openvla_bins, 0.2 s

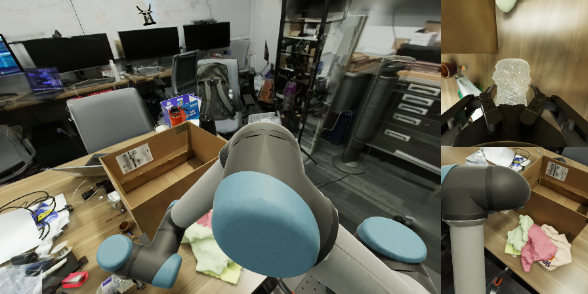R -290 431 681, -13 64 76, 63 64 -44, 70. Camera 765, -5 -81 -59

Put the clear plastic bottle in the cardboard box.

128 128 128 128 128 128 85
